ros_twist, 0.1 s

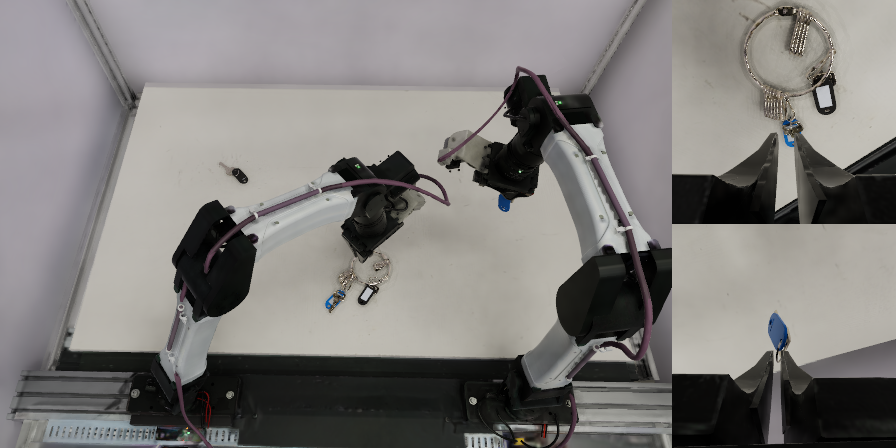R 330 -275 210, 19 12 -98, 97 -21 16, 2. L 260 -18 96, 11 -17 -98, -75 -66 3, 12. Camera -171 21 956, 50 1 -87, 2 -100 0

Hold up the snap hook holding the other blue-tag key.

right_twist: {linear: {x: -0.004, y: -0.001, z: -0.001}, angular: {x: 0.02, y: 0.02, z: 0.01}}
right_gripper: {position: 0.000}
left_twist: {linear: {x: -0.005, y: 0.004, z: 0.001}, angular: {x: 0.00, y: 0.00, z: 0.00}}
left_gripper: {position: 0.011}
